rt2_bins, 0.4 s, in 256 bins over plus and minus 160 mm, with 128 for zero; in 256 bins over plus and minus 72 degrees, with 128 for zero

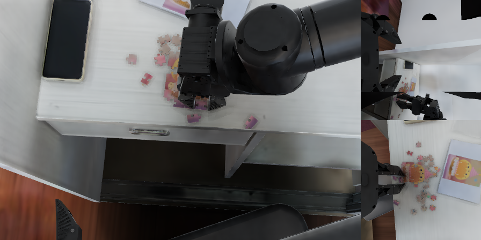R 362 -75 17, 0 -1 -100, -42 -91 1, 25. L 267 234 157, 95 -15 -26, -16 -99 -2, 108. Camera 149 33 797, 24 -7 -97, -30 -95 0

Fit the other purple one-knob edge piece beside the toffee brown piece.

0 128 128 130 128 128 128 202 128 128 128 128 128 128 0
